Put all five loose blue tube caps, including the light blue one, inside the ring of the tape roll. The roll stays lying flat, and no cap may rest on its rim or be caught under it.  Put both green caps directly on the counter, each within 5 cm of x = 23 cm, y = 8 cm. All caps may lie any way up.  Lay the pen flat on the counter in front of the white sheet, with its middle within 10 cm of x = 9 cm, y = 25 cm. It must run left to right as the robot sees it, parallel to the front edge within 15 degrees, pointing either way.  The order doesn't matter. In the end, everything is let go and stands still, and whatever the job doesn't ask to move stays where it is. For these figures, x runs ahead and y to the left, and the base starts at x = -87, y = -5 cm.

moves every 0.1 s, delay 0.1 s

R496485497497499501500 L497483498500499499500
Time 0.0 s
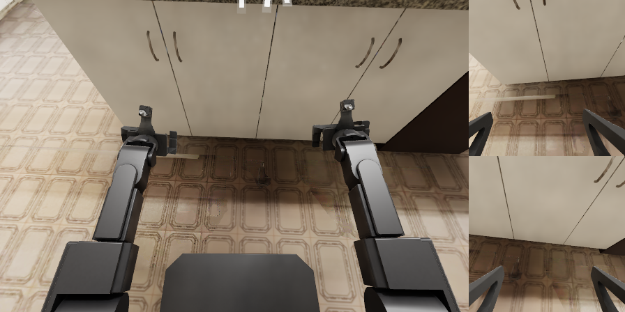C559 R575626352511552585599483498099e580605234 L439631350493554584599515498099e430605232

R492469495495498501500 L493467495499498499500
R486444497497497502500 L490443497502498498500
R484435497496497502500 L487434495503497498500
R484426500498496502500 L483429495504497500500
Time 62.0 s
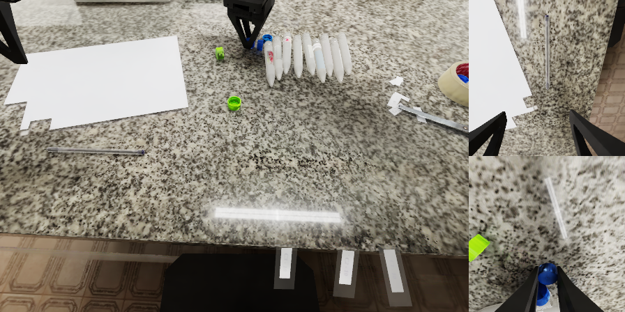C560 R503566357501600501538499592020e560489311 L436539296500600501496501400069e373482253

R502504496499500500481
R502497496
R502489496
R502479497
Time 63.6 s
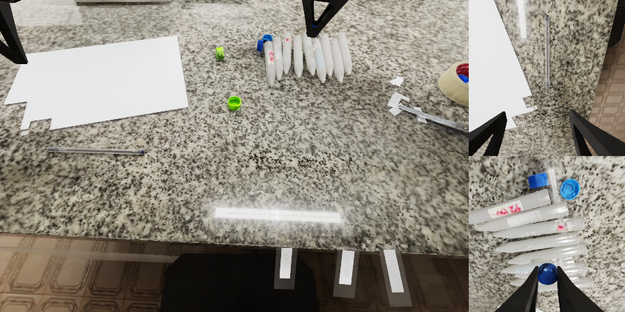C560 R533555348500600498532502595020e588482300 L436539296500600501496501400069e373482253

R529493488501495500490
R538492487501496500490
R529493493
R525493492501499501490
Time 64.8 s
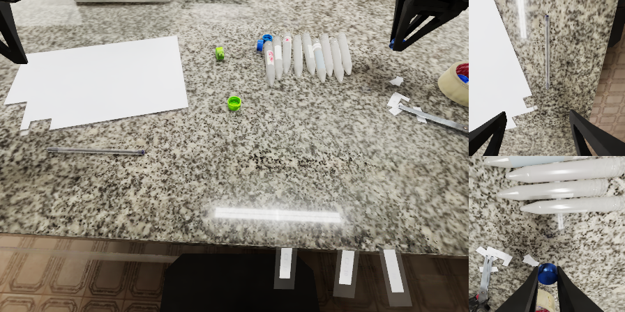C560 R566555337501600498521502598020e613485283 L436539296500600501496501400069e373482253

R530493490502496500490
R539493488502499501490
R527494493
R525494493501499501490
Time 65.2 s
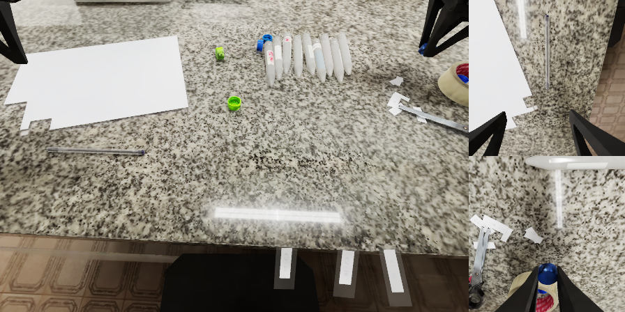C560 R577555333500600498516502599020e619487276 L436539296500600501496501400069e373482253

R531493492501497500490
R539493492503500500490
R531493496503502501490
R524494497502501501490
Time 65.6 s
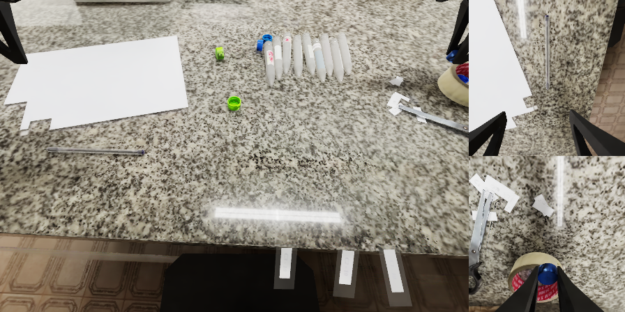C560 R587555329501600498511502599020e624489271 L436539296500600501496501400069e373482253

R523494497
R525495497502501500490
R523495497
R518495499502501500490
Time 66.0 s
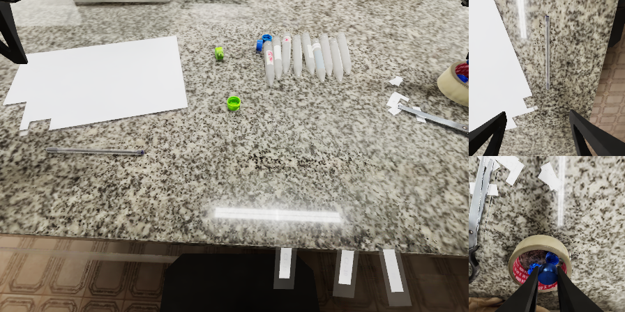C560 R593555328501600497508503600020e627490268 L436539296500600501496501400069e373482253

R512494500
R511494500503502501490
R512495499
R513495499
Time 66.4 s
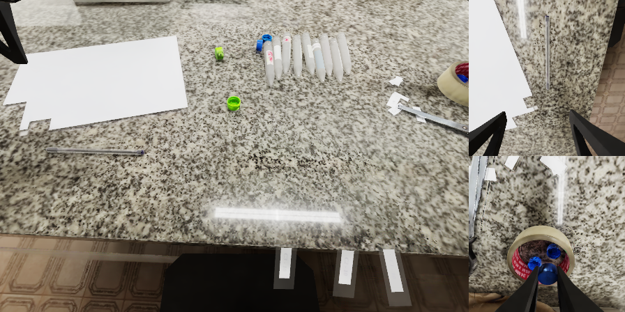C560 R596556327501600497507503600020e628491266 L436539296500600501496501400069e373482253

R512495500502501500490e503497492
R512495500
R511494500
R508495500
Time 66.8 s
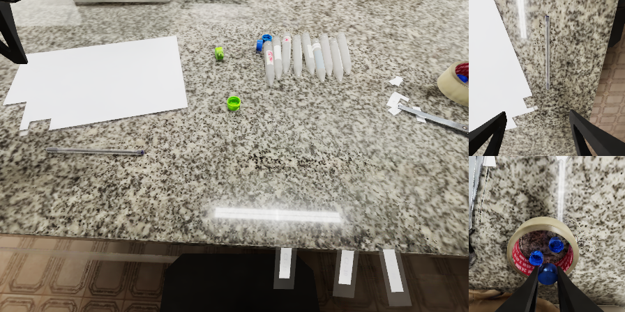C560 R599556326501600497507502600020e628491265 L436539296500600501496501400069e373482253

R507495500
R506494501
R505494501
R505494501
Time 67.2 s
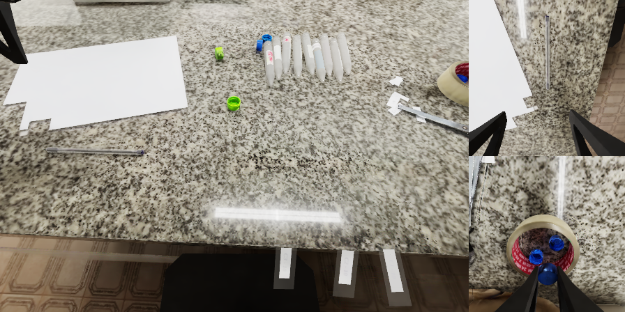C560 R599556326501600498507502600020e629491264 L436539296500600501496501400069e373482253

R504496500
R503497500
R501498501
R500498501
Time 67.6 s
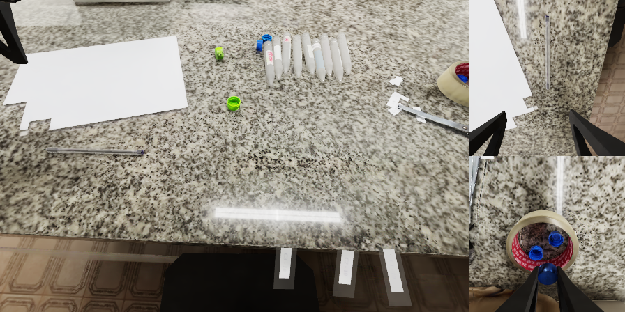C560 R600555326501600499508501600020e629491263 L436539296500600501496501400069e373482253

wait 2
R495501499
R491502498
R484504495
R479506493
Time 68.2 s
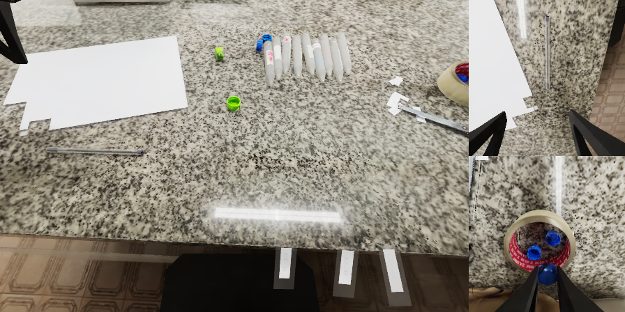C560 R599556327501600500511500599020e629491263 L436539296500600501496501400069e373482253

R477508492499496500490
R477509493499496500490
R482512494499496500490
R487515494498496500490
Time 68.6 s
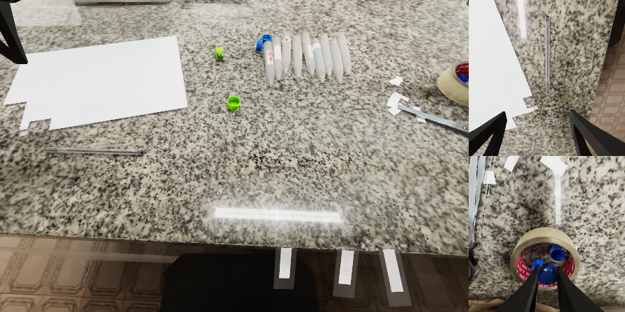C560 R594558325501600501510499599020e629491264 L436539296500600501496501400069e373482253

R490514495498498501490
R492511496
R493507496499497500514
R493505496499497500507
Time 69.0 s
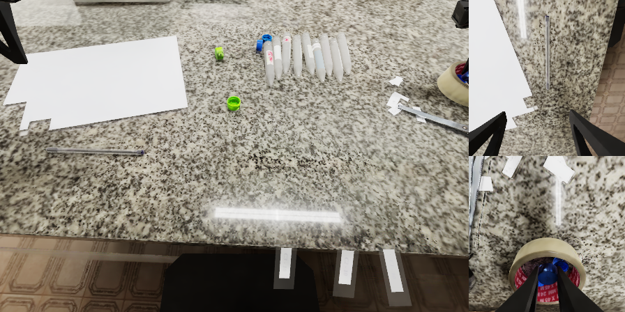C560 R593561325501600501510499599021e629493264 L436539296500600501496501400069e373482253

R493503496499498500505
R494504496
R494504496498498500500
R494504496498498500500
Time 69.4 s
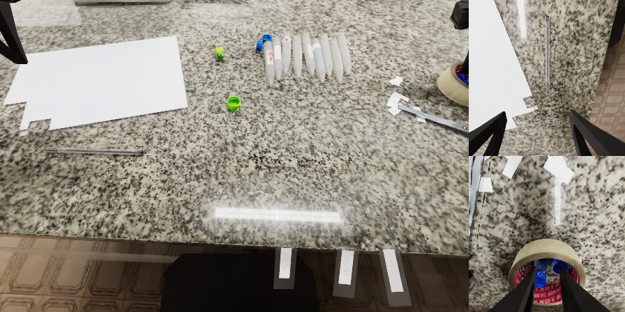C560 R593561325501600501510499600027e629493264 L436539296500600501496501400069e373482253

R498495498
R504486499
R490478508
R475473516
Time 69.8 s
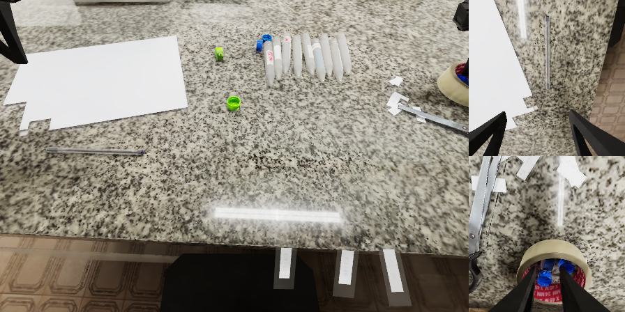C560 R591558324500600498508502600027e628491266 L436539296500600501496501400069e373482253

R465482518
R464490517
R465496512
R475497508
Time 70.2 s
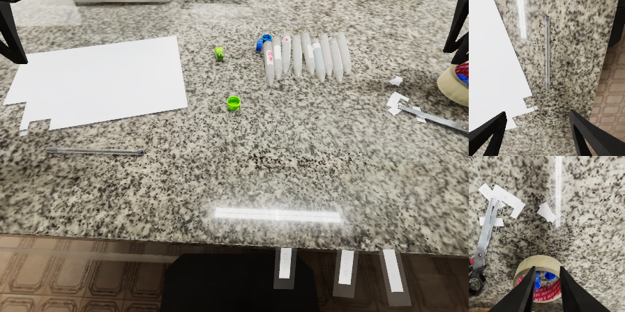C560 R579553330502600500510500599027e622486273 L436539296500600501496501400069e373482253

R473499507499498500504
R467500509
R459500511
R470499507
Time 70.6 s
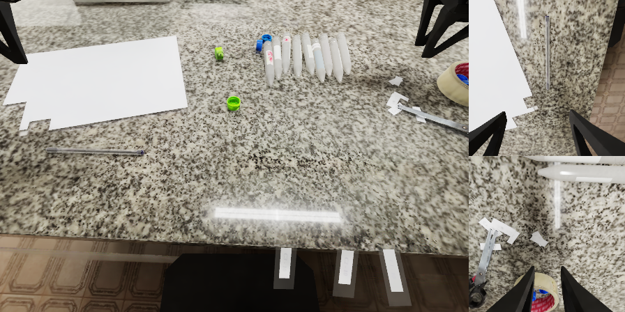C560 R567553334502600500509500600029e615484280 L436539296500600501496501400069e373482253

R473499507
R468499510
R460499512
R471498510
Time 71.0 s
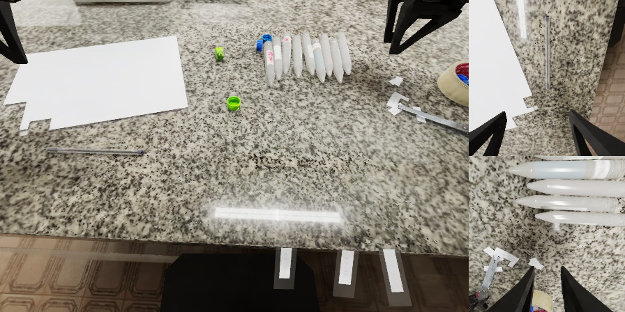C560 R555554336502600499507501600029e608482286 L436539296500600501496501400069e373482253

R475497511500500500505
R470498514500501501505
R461498515
R472498511
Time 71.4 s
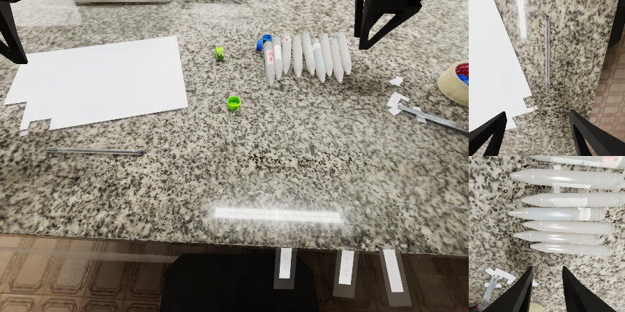C560 R544554340502600499507501600033e599481293 L436539296500600501496501400069e373482253

R475498512
R470498514
R461499515
R470498511
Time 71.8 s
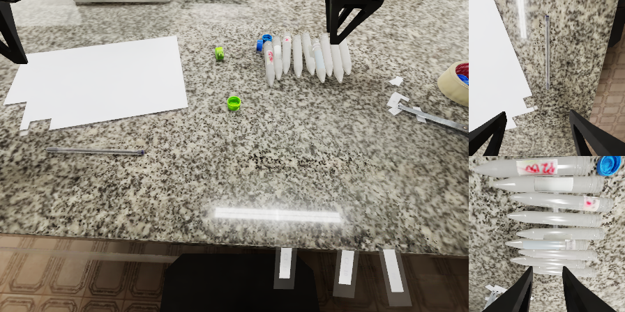C560 R533554343502600499506501600033e590481298 L436539296500600501496501400069e373482253

R473498512
R470498514
R462499515
R470499510
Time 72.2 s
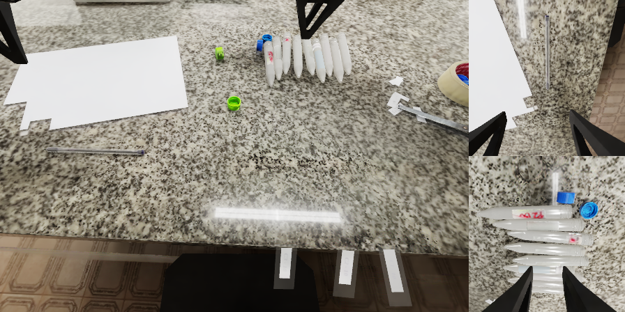C560 R522554347501600499506501600033e580481303 L436539296500600501496501400069e373482253

R477501510
R480502511
R479504510
R480503507
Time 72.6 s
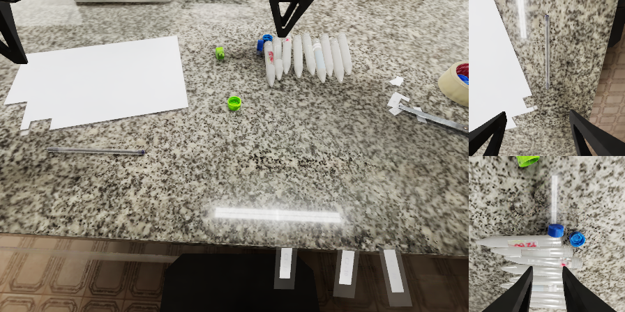C560 R514556350502600499506500600033e572482306 L436539296500600501496501400069e373482253

R484501507
R490499506e487497501
R491500505e488497501
R494501506
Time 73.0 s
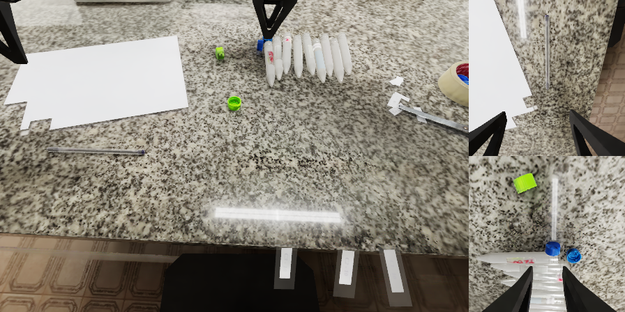C560 R510557351501600499506501600033e568483308 L436539296500600501496501400069e373482253

R493501506
R492501506
R492503505
R493504505
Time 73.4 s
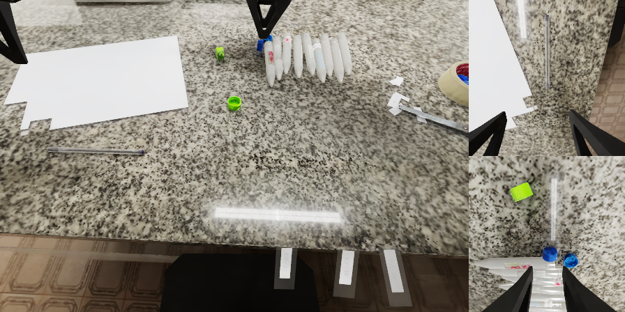C560 R508557352501600500507500600033e565484308 L436539296500600501496501400069e373482253

R496503503
R498501503
R499500503
R499500503
R499500503
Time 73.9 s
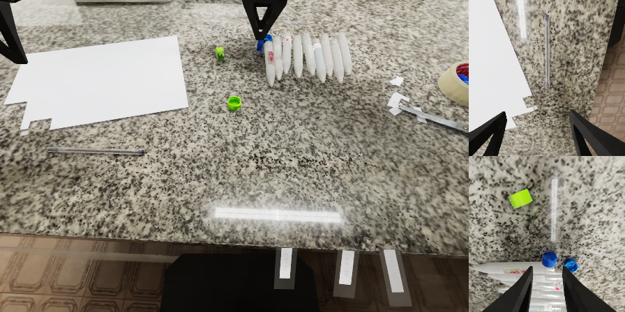C560 R507558352501600499507501600033e564484309 L436539296500600501496501400069e373482253

R499500502
hold
hold
hold
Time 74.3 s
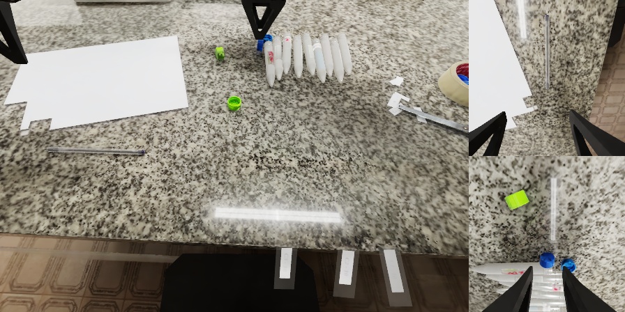C560 R507558353501600500507500600033e563484309 L436539296500600501496501400069e373482253

hold
R500505499
R501510499
R502514498
R503515497
R503513497
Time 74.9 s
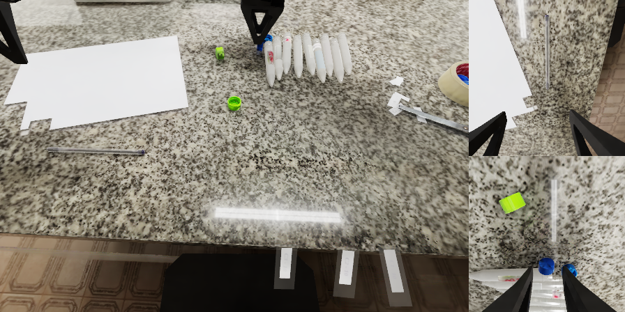C560 R506562353500600499509501600033e563486310 L436539296500600501496501400069e373482253

R503511497
R502509497
R502508496
R502507497e506508502
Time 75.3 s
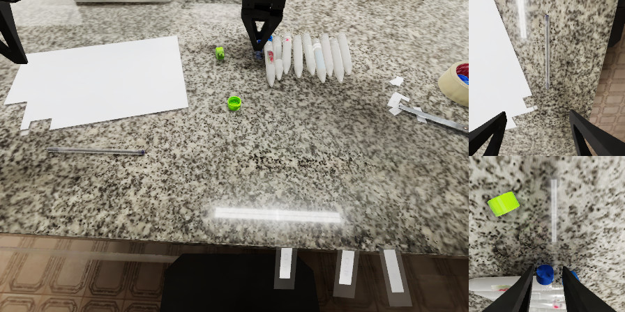C560 R507564353500600499509501600033e563488310 L436539296500600501496501400069e373482253

R502508496e506508502
R499507495
R500505496
R501505496
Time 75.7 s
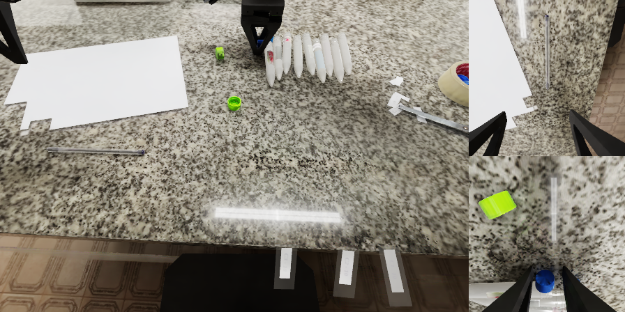C560 R507566353501600500508500600033e563489311 L436539296500600501496501400069e373482253

R501505496
R501505496500499500467
R502505496500499500467
R502504495499499500481
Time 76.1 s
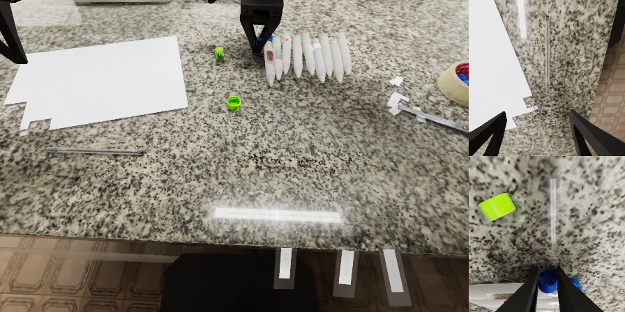C560 R506566354500600500509500600020e563489311 L436539296500600501496501400069e373482253

R502504495499499499481
R502504495499499500481
R501496496
R502489496
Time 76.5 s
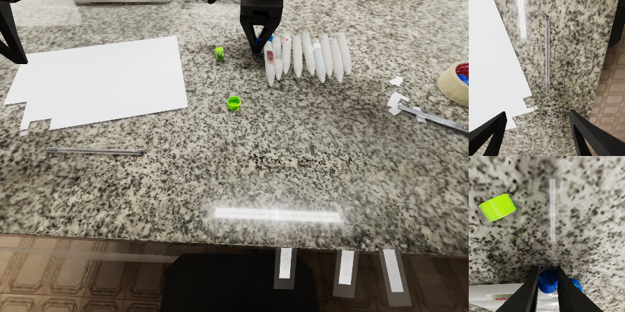C560 R506566353501600500508499600020e564489311 L436539296500600501496501400069e373482253

R501478499
R500468502
R515462501503507501490
R528460498504513502490
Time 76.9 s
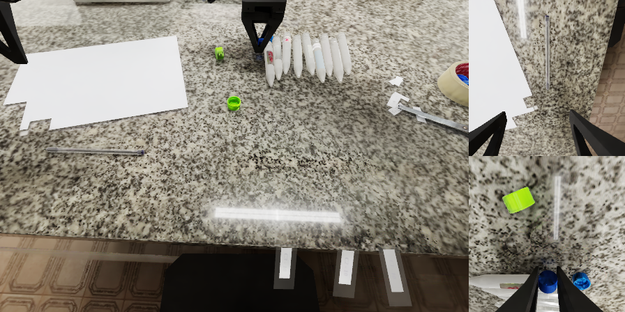C560 R508561350502600498510502599020e567487309 L435539296500600501496501400069e373482253

R539471493502515501490
R537483490502514501490
R531491488501511500490
R532491488501512500490
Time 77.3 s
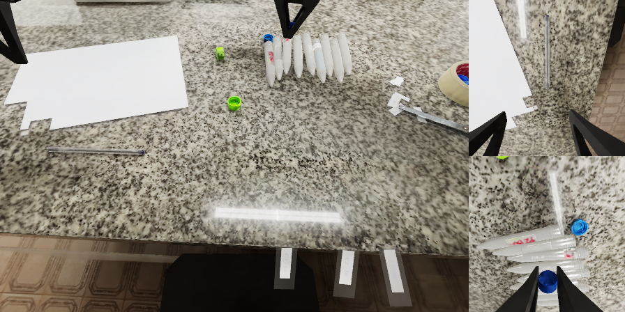C560 R522556346501600498529501596020e580481303 L436539296500600501496501400069e373482253

R534489490501514500490
R533489490501512500490
R533490490502513500490
R533490489501514500490e534499479
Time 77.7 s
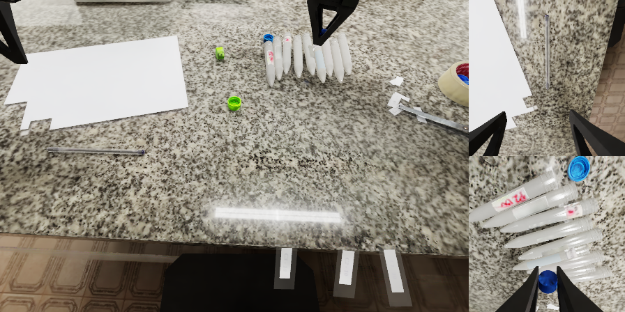C560 R535556342502600499547500588020e592479296 L436539296500600501496501400069e373482253

R532490490501512501490e533502479
R530490492502512503490
R532491490502513501490
R531489491502513500490
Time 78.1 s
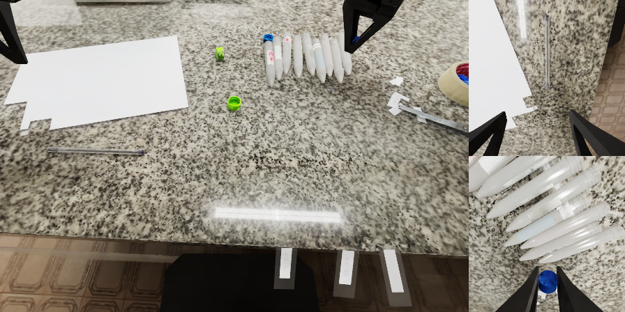C560 R548556337501600497562502578020e603481289 L436539296500600501496501400069e373482253

R533490492502513500490
R534491491502514500490e529506475
R533491491502514500490e529508474
R531491492503513502490
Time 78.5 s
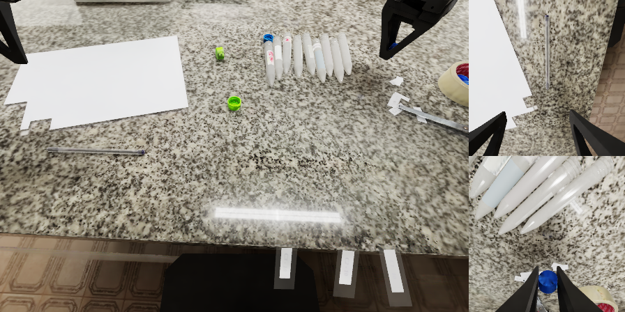C560 R562555332501600498577501564020e613482280 L436539296500600501496501400069e373482253

R531493491502513501490
R532491492502513500490
R534490493503513500490
R535491492503514500490
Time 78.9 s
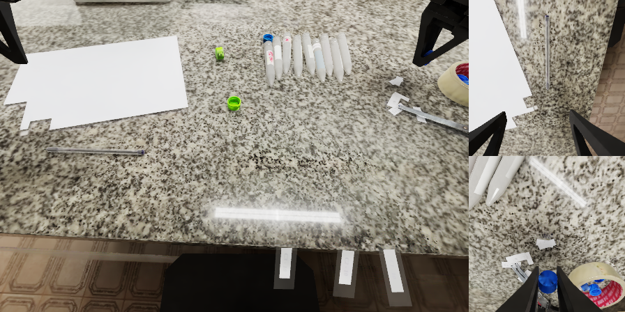C560 R573555328500600497586501550020e622486271 L436539296500600501496501400069e373482253

R534492492502514500490e521511472
R530493494502512500490e518512476
R522494496503509501490
R519496496502508500490
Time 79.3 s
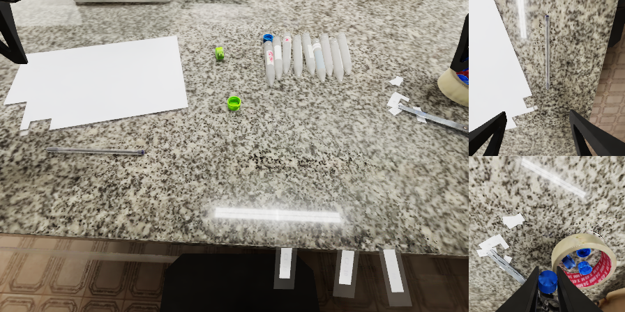C560 R585555324501600498594500535020e629489262 L436539296500600501496501400069e373482253

R516494497502507501490
R514493499502506500490
R510493501502504500490
R508493502503503500490
